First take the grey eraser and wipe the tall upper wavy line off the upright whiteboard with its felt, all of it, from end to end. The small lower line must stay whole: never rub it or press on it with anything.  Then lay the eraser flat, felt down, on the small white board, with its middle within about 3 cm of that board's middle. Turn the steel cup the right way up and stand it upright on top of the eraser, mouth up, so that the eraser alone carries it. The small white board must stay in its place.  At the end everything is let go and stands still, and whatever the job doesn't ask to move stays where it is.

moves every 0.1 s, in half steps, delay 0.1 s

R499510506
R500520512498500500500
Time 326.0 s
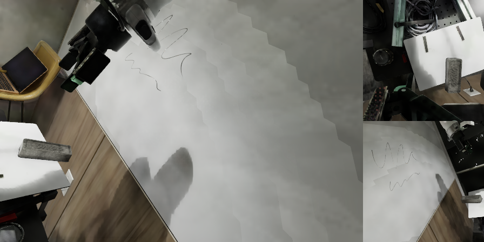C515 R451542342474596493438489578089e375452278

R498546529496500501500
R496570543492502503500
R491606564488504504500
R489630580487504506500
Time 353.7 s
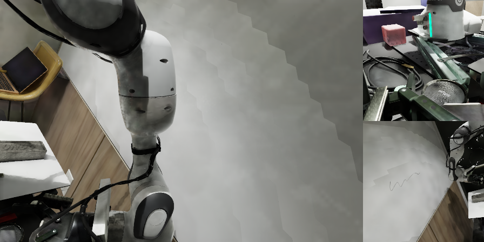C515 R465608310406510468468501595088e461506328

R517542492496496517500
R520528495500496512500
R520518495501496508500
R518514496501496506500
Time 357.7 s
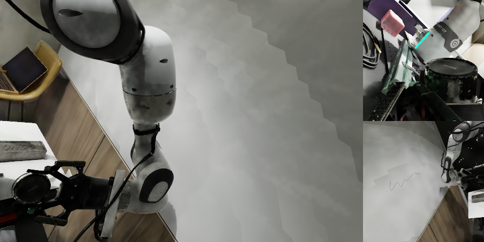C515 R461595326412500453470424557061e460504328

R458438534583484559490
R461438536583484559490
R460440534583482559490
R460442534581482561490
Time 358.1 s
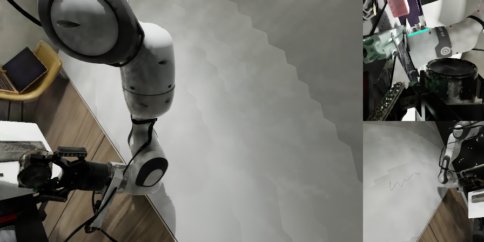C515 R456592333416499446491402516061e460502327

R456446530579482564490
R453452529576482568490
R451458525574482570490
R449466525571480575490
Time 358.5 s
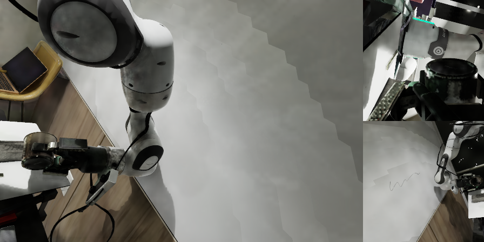C515 R450589341420500440520406473061e460502326

R449474525571480577490
R449478527569480577490
R449482527567480578490
R451486527567480576490
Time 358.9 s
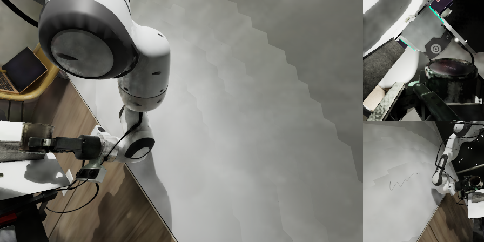C515 R443589347426499432552435445061e462505326

R455494524560480572490
R457502522556482569490
R462508517544484558490
R468514515535486550490
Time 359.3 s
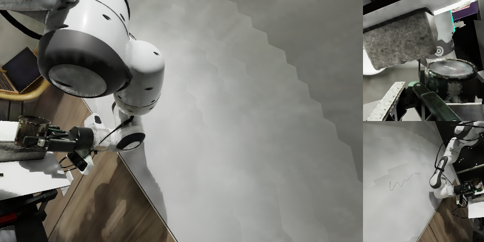C515 R436592353432500426571475435061e463510327

R479512509523490537490
R489508508516492528490
R497498505509494519490
R502490502504496512490e504516497
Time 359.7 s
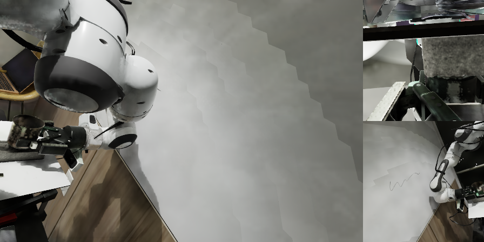C515 R431596355435499424576496436061e464517328

R506484499501496508490e503508495
R507480495501494506490
R507478493499494506490
R507476493499494506490
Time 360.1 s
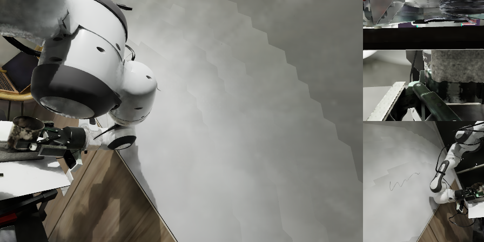C515 R431597356435499424576499435061e464519328

R505478493497494505490
R503484495
R503492495
R502496498
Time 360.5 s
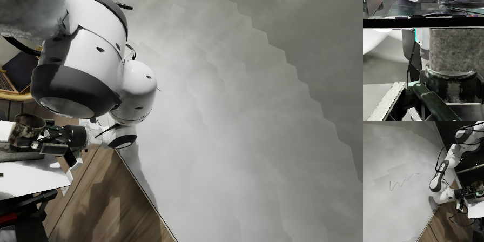C515 R432594355437497423578500437061e465519327

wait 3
R500504500
R500508502
R502518502
R500526502
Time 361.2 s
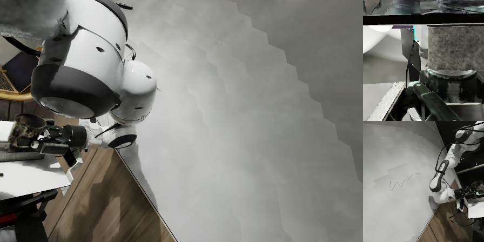C515 R432594355437497422578500437061e465519327

R500530502e506530497
R498532502e505534495
R496528503
R497522505
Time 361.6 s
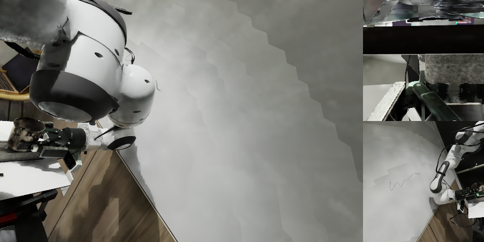C515 R432597355438497421579500438061e465521328

R497512505
R497508505
R497506505
R497506505
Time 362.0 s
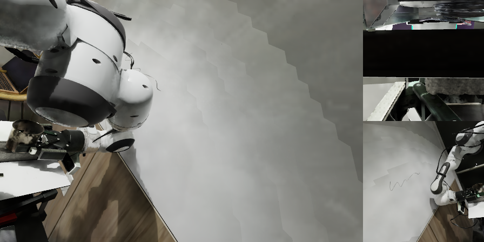C515 R432599355438497422578501438061e465523328

R497506505
R497506505
R497506505
R496504503
R496504503
R498504500
hold
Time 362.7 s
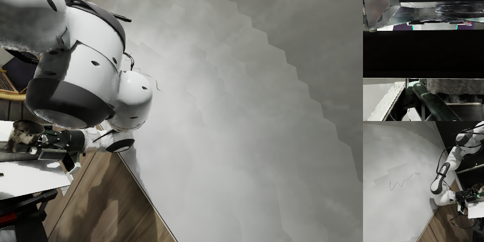C515 R432599355438497422578501438061e465524328

R498502500502502500528
R498502500502500500528
R498502500502500500528
R498502500502500500521
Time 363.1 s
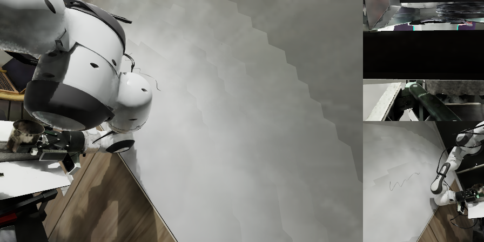C515 R432599355437497422578501437072e465524327

R498500500502500500511
hold
hold
hold
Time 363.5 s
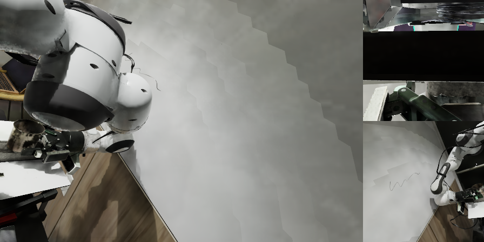C515 R432599355437497422578501437089e465524327

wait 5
R502492498
R502484498
R502464498
R502446498
R501418496502500498500
R501396496501500496500
R499374494507500491500
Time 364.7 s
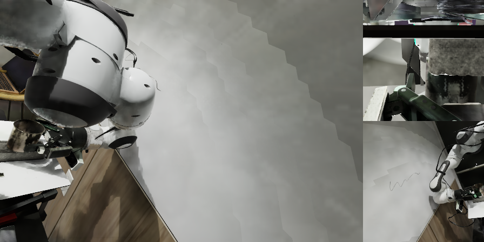C515 R432595356437500422578502437089e465520325

R497364490512500484500
R494368487517500479500
R490380485519502477500
R486410486517504479500
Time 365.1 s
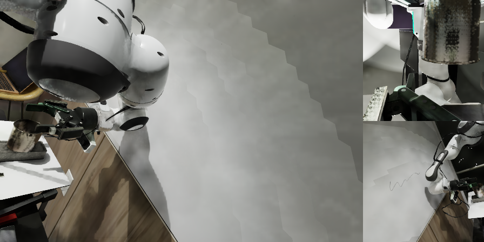C515 R434578356439510422579503438089e464506319

R484434488514504482500
R484462490507504489500
R485478494503504495500e487468482
R488488498e495486491
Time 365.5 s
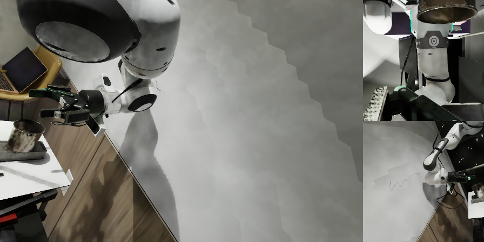C515 R433569355441522423579499439089e461493313

R490492501501506504500
R492492503501506504500
R495490505500506502500
R495490507
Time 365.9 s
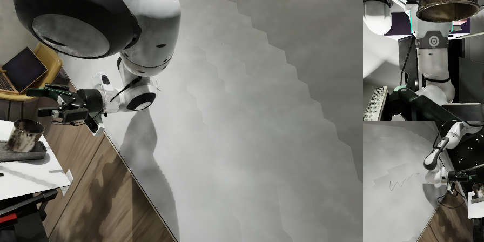C515 R432569354440522423579500439089e461492312

R497492505
R499494504
R500494502
R500496502
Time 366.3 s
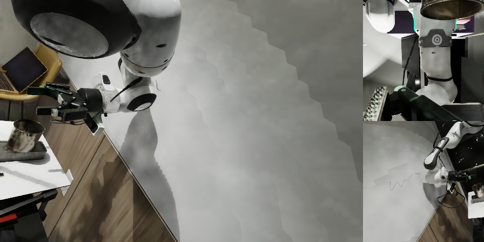C515 R432568354439522424578501437089e461492311

hold
hold
hold
hold
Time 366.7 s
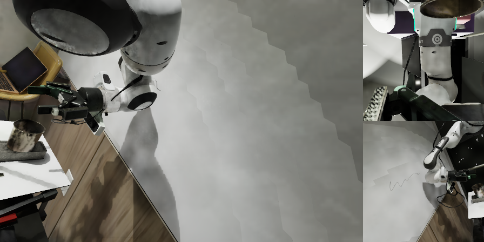C515 R432568354439522424578500437089e460492311

hold
hold
hold
hold
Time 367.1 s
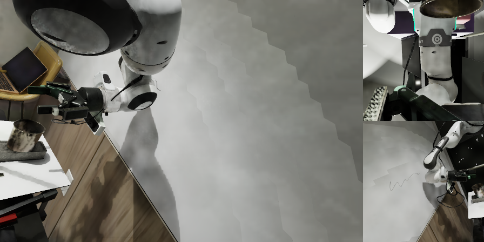C515 R432568354439522424578500437089e460492311

hold
hold
hold
hold
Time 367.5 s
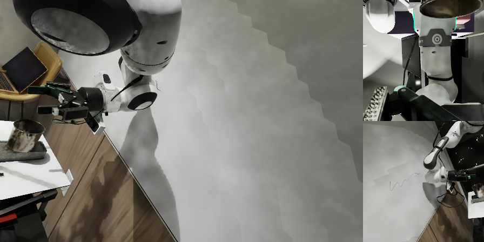C515 R432568354439522424578500437089e460492311

hold
hold
hold
hold
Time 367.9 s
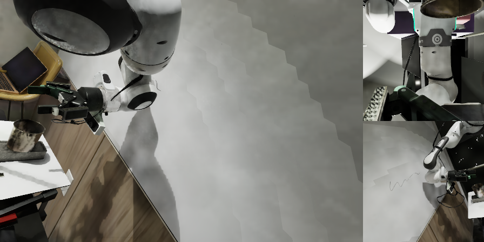C515 R432568355439522424578500437089e460492311

done
